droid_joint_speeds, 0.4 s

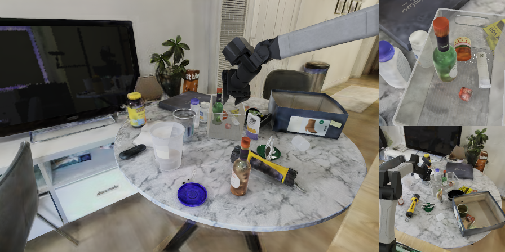R joints 12 134 115 -29 31 37, 581 58 179, 66 -39 -64, -57 -82 -9, 44. Camera 161 615 433, 68 -57 -46, -64 -76 0

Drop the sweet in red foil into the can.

[-0.05, 0.27, 0.43, -0.26, 0.04, 0.11, 0.38]
